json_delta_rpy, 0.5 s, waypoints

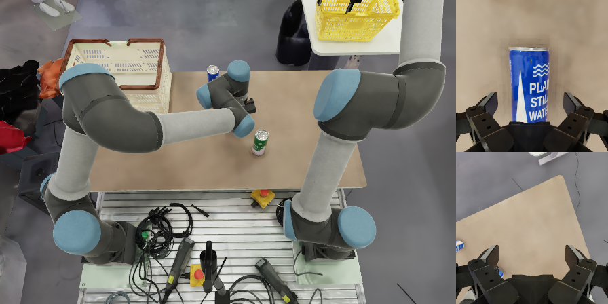R 678 -393 423, -1 1 -100, -40 -92 0, 85. L 490 -77 46, 0 0 -100, -28 96 0, 85. Camera -149 -22 1045, 43 -1 -90, -2 -100 1

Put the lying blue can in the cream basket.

{"right": {"position": {"x": 0.0, "y": 0.0, "z": -0.1}, "rotation": {"roll": 0.0, "pitch": 0.1, "yaw": 0.0}}, "left": {"position": {"x": 0.7, "y": -0.7, "z": -18.3}, "rotation": {"roll": 0.0, "pitch": -0.1, "yaw": 0.0}}}
